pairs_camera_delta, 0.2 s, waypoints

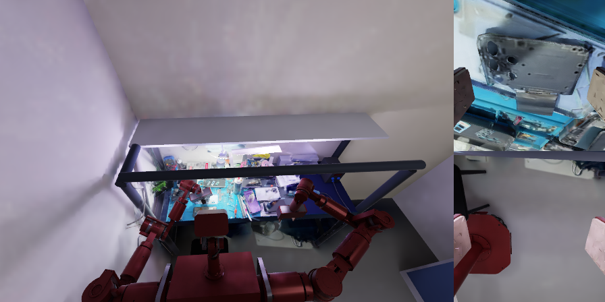R 349 399 1048, 0 67 74, 100 -6 5, 74. L -165 332 1262, 3 42 91, -93 33 -12, 74. Camera 1186, 0 -68 -73

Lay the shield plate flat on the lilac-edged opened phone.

R: position x=+0 y=+0 z=+0 | L: position x=+0 y=+7 z=+7 rotation rx=+0.3 ry=+0.5 rz=+0.2 grip=+1
